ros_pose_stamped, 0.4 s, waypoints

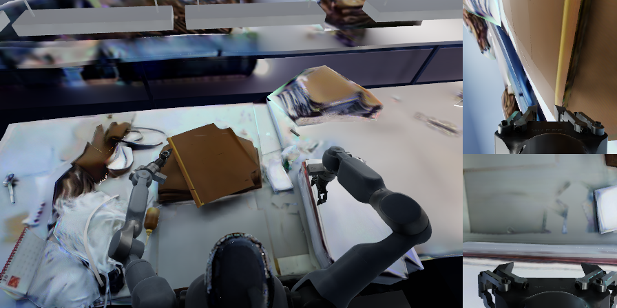R 492 -420 190, -1 -1 -100, 100 1 -1, 103. L 848 327 123, 89 -31 -33, -19 40 -90, 27. Camera -88 30 1252, 63 -4 -78, -4 -100 2
right_pose: {position: {x: 0.4921, y: -0.4203, z: 0.1896}, orientation: {x: -0.703, y: -0.712, z: 0.005, w: 0.001}}
right_gripper: {position: 0.1032}
left_pose: {position: {x: 0.8475, y: 0.3275, z: 0.1234}, orientation: {x: -0.358, y: 0.732, z: -0.413, w: 0.407}}
left_gripper: {position: 0.0271}

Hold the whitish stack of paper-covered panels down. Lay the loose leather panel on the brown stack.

right_pose: {position: {x: 0.4920, y: -0.4204, z: 0.1897}, orientation: {x: -0.702, y: -0.712, z: 0.005, w: 0.000}}
left_pose: {position: {x: 0.8206, y: 0.3456, z: 0.1564}, orientation: {x: -0.354, y: 0.733, z: -0.416, w: 0.406}}
left_gripper: {position: 0.0706}
